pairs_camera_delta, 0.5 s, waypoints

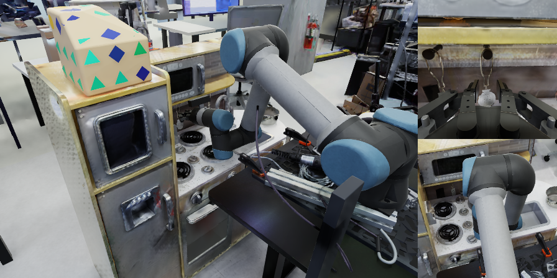R -109 -112 1240, -57 -16 80, 80 -32 51, 30. Camera 703, 0 -85 -52

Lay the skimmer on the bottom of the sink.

position x=-26 y=+5 z=+38 rotation rx=+2.9 ry=-0.6 rz=+2.8 grip=+1
